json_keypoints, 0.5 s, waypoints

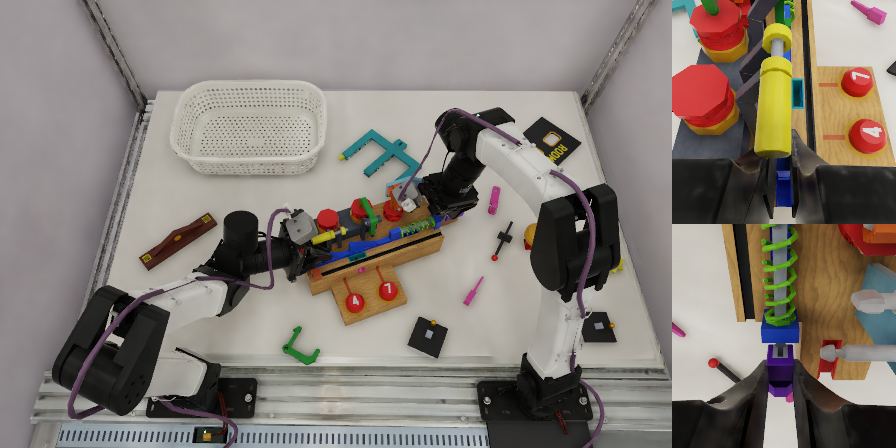R 350 -169 99, -9 23 -97, 93 37 1, 20. L 253 78 101, 35 -90 -25, -93 -37 1, 9. Camera -182 46 958, 50 1 -86, 1 -100 -1
{"right": {"points": [360.6, -196.9, 215.3, 331.8, -176.6, 98.9, 368.9, -161.9, 99.1]}, "left": {"points": [210.8, 186.8, 130.2, 239.7, 73.2, 100.7, 266.5, 83.7, 100.5]}}

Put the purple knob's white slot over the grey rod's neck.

{"right": {"points": [360.5, -196.2, 202.6, 339.6, -173.1, 86.1, 362.2, -163.9, 86.4]}, "left": {"points": [210.8, 186.8, 130.0, 241.8, 74.0, 100.7, 264.2, 82.8, 100.5]}}
